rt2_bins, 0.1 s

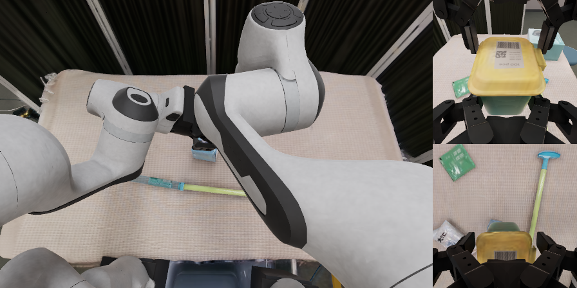R 432 -50 289, 0 3 -100, -99 -13 0, 85. L 429 2 246, 11 -84 -53, -99 -13 0, 56. Camera 146 -15 848, 37 5 -93, 13 -99 0

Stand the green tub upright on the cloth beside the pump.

0 128 128 129 143 130 128 0 128 128 128 122 127 128 206
